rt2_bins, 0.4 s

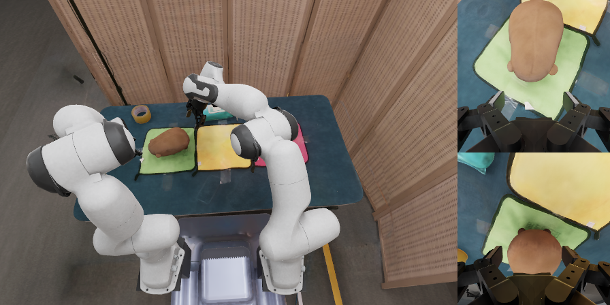R 606 156 133, -25 40 -88, -86 -51 1, 85. L 456 404 138, 24 -41 -88, -86 -52 0, 85. Camera -190 -37 1149, 52 1 -86, 0 -100 -1

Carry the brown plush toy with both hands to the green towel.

1 128 128 128 128 128 128 0 128 128 128 128 128 128 0
